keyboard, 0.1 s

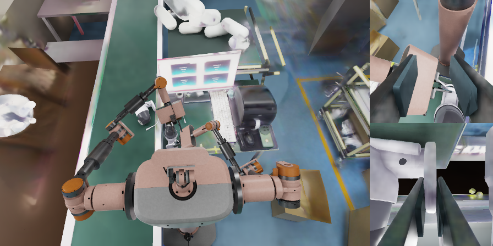R -96 1231 548, -72 68 -9, 11 -1 -99, 8. L -66 1031 546, 31 72 -62, -93 11 -34, 32. Camera 1309, -2 87 50, 100 3 0

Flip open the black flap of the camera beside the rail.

R> f1 x8 L> x1
